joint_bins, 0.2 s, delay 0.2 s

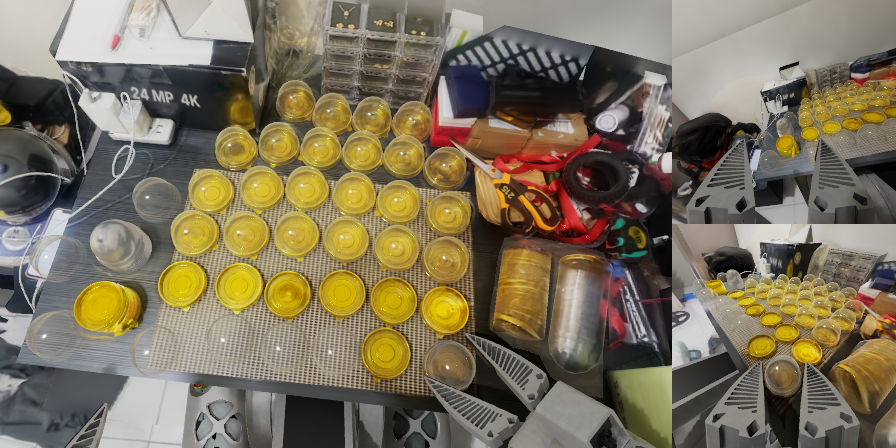R joints -136 -67 27 -137 53 -34 10, 405 -183 33, 55 50 -67, 67 -74 0, 69. L joints 164 31 -18 -167 -16 25 23, 354 273 156, 92 3 -39, -9 -95 -30, 119. Camera 365 -18 611, 38 -2 -93, 0 -100 2

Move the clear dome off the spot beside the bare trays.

127 131 147 119 140 113 130 148 128 128 128 128 128 128 128 252
